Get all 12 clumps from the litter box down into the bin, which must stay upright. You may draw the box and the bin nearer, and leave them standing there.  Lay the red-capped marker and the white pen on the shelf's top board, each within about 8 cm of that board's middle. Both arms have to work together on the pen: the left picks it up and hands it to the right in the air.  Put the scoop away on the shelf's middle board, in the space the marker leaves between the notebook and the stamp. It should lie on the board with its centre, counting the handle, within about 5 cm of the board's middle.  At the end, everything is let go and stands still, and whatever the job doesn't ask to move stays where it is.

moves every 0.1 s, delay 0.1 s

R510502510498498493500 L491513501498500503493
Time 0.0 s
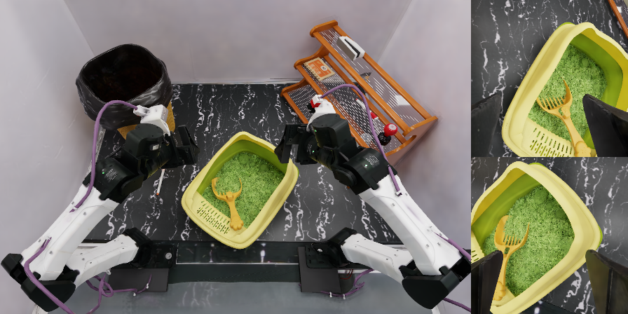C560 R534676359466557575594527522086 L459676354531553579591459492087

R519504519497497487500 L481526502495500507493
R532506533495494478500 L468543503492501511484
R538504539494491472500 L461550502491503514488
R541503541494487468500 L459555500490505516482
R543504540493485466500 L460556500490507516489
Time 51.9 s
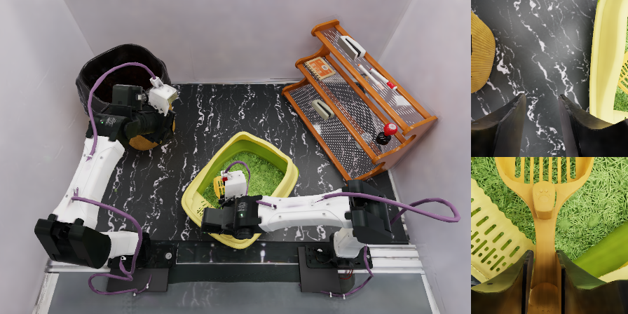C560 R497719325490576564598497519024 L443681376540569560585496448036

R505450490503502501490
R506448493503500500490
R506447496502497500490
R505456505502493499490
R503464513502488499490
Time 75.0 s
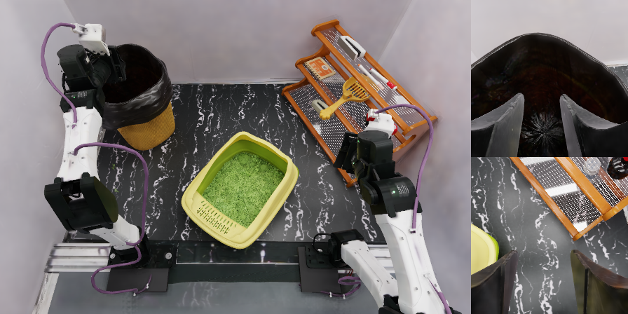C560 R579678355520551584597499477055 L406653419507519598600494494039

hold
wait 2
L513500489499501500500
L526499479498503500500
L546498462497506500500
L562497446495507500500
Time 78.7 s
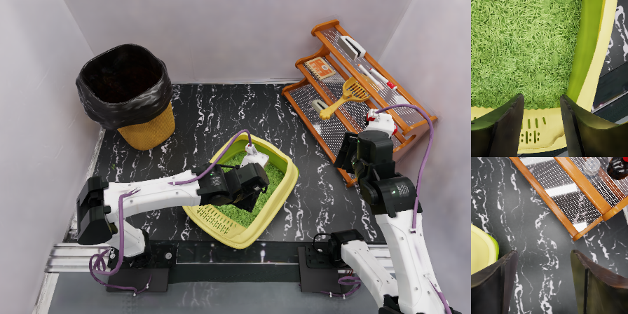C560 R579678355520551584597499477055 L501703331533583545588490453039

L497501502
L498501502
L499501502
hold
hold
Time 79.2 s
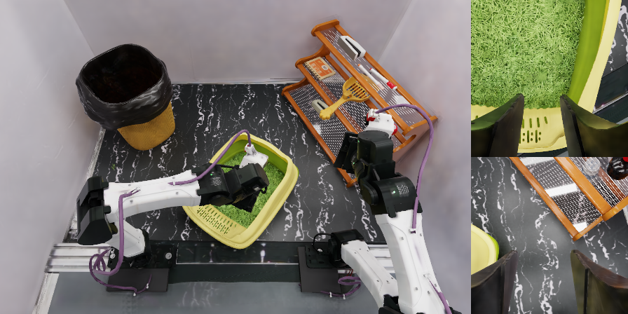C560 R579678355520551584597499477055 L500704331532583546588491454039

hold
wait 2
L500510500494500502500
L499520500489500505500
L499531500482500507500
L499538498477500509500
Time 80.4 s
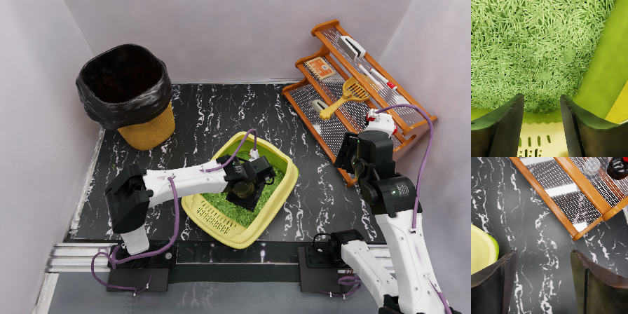C560 R579678355520551584597499477055 L500722331516597520591493460039

L500536490474502506500
L498533488481502503500
L498529488487503501500
L500519489492503498500
L500517491494502497500
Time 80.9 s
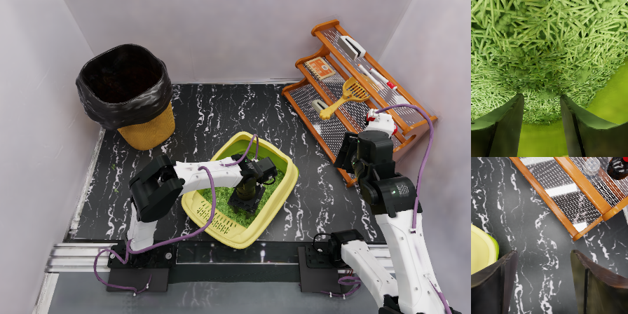C560 R579678355520551584597499477055 L499735329507600500592493461039

L500513493495502498500
L499509494495501499500
L499505495495501499500
L498504495495501499500
L497504495495501500494
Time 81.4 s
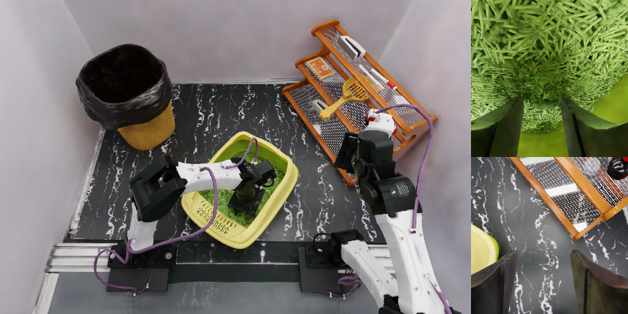C560 R579678355520551584597499477055 L499738329509600500592492461039

L497504494495501500494
L497503495495502500488
L497502495496502500488
L498501497497501501488
L497501499499500501488
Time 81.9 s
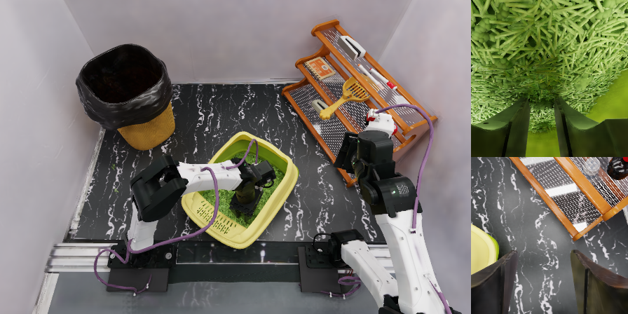C560 R579678355520551584597499477055 L499739327510599496591489460024

L497501500499499501488
L498501501500499501491
L498500501500499501495
L498500501500500501495
L498500501500500501495
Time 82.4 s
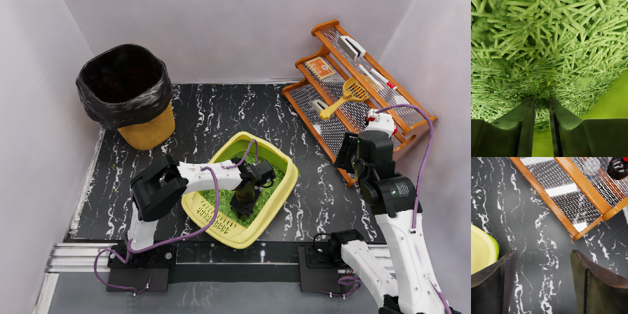C560 R579678355520551584597499477055 L499739327510599495591489460015

L498500501500500501504
hold
L500488504
L502476507
L504469508
L508464510
L507473507502500498500
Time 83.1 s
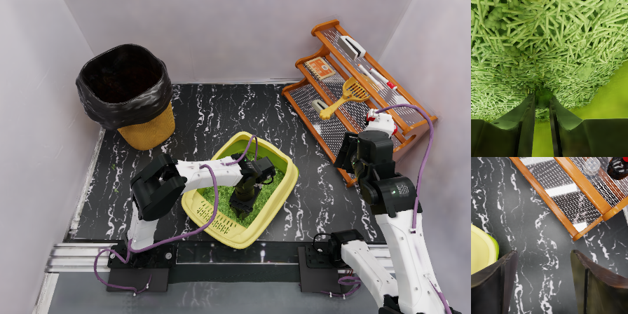C560 R579678355520551584597499477055 L499735328508599494591490461015

L504481503
L503487502
L505488503502500497500
L507488504503500496500
L508488504503500496500
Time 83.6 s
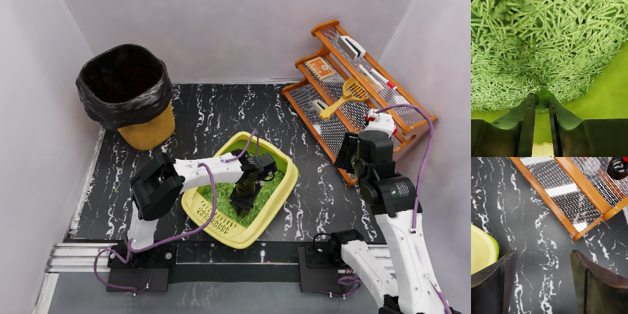C560 R579678355520551584597499477055 L498732328506600493591491461015

L508489504503500496500
L507490503503500496500
L504492502502500497500
L502494501
L502494501
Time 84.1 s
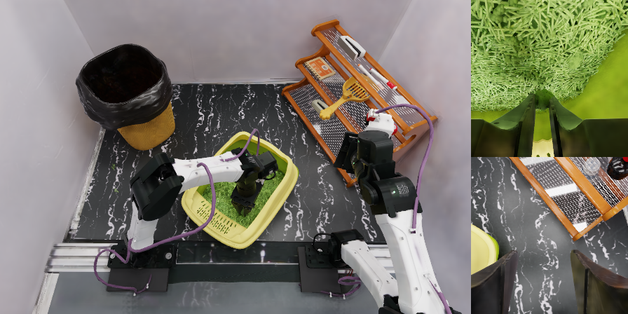C560 R579678355520551584597499477055 L499731329508599494591490461015

L501496500
hold
hold
hold
hold
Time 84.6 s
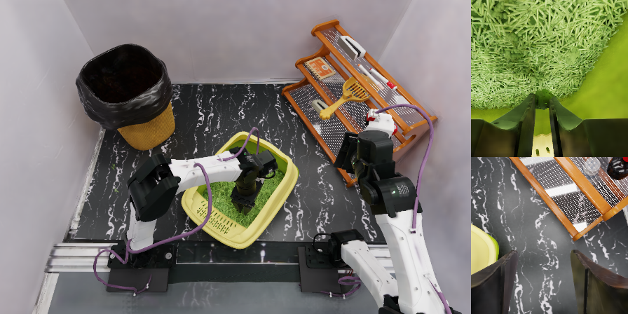C560 R579678355520551584597499477055 L500729329510599495591489460015

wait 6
L501488500508500497500
L501475500516500494500
L500453502528500488500
L501436501537500484500
L495426510542498483500
L489425521544496483500
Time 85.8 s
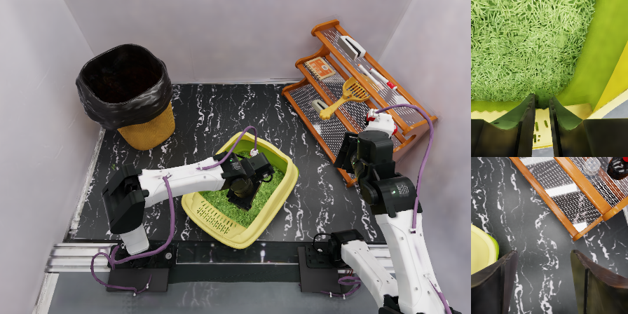C560 R579678355520551584597499477055 L500718329520597515589488456015

L474432538540492487500
L463437549536490490500
L456440555533490493500
L453440558531491494500
L452439557530491495500
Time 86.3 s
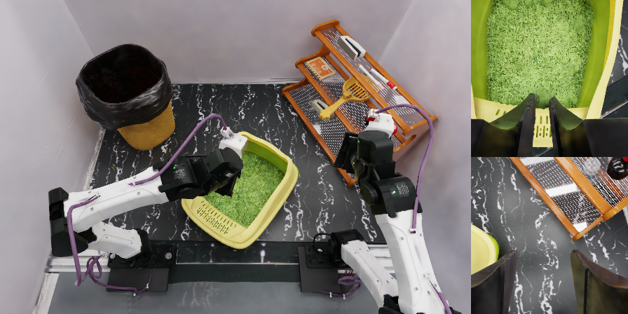C560 R579678355520551584597499477055 L489686340539569560589488456015

L455439554530493495500
L456440554529494495500
L457440555528495496500
L455447558525496497500
L456452559523498497500
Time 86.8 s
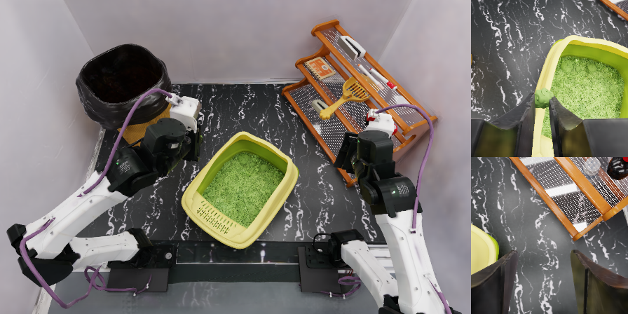C560 R579678355520551584597499477055 L467662360533540585594491467015

L455461562519499498500
L456467563517500499500
L456474564514501499500
L457478568512502500500
L455480569511501500500
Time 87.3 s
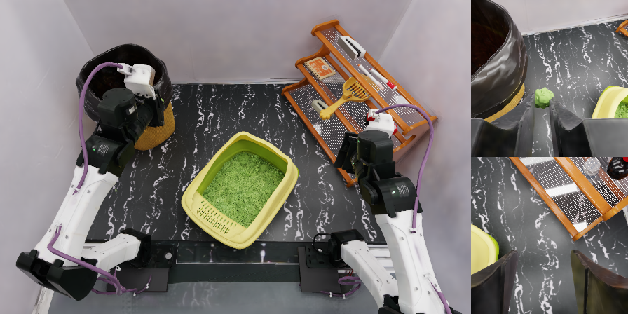C560 R579678355520551584597499477055 L441654382519526595598493483015

L453478569512501500500
L451483567510500501500
L447487565509499501500
L451492558507499502500
L455497551506499502500
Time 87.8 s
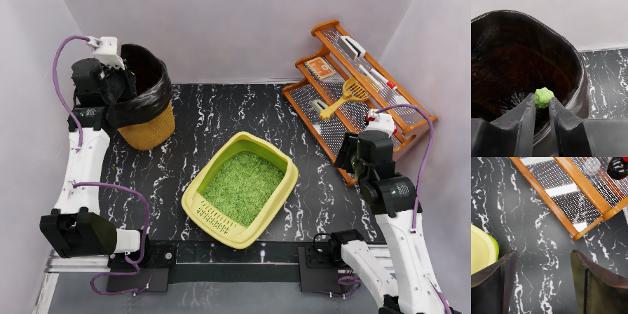C560 R579678355520551584597499477055 L417653406508523597599492493015

L469496539506500503500
L479493531506501503500
L490490521506503503500
L496487515507504502500
L498488512506504502518
